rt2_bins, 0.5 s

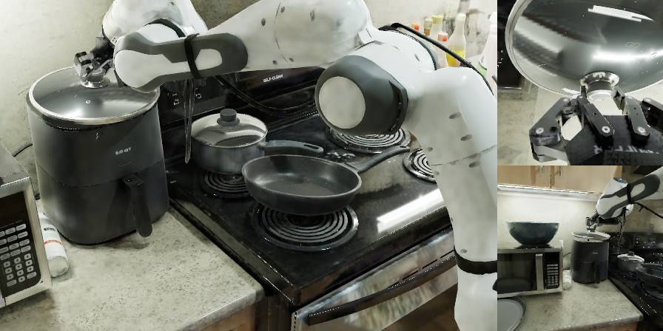R 893 30 320, 72 -2 -69, 3 100 1, 47. Camera -144 716 791, 58 -65 -50, -75 -67 0

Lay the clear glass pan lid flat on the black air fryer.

0 141 128 120 128 130 127 235
